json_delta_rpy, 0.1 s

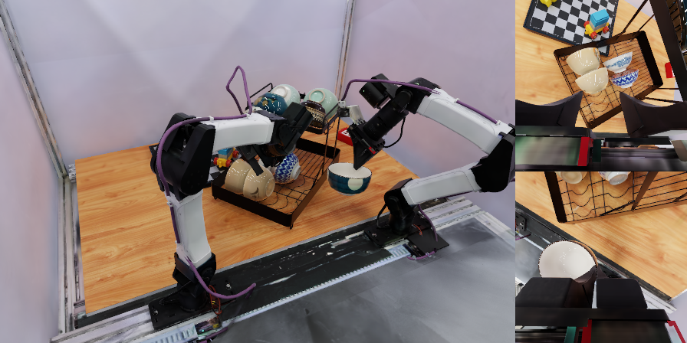R 119 -213 192, 35 43 -84, 47 -85 -24, 3. L 245 9 189, 83 -2 -56, 19 -94 30, 78. Camera -548 381 775, 74 -33 -58, -40 -92 0

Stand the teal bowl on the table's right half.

{"right": {"position": {"x": 6.3, "y": -3.5, "z": -11.0}, "rotation": {"roll": -0.8, "pitch": -1.1, "yaw": -0.2}, "grip": 0.00}, "left": {"position": {"x": -0.2, "y": -7.4, "z": -3.9}, "rotation": {"roll": 0.1, "pitch": 1.5, "yaw": 3.0}}}
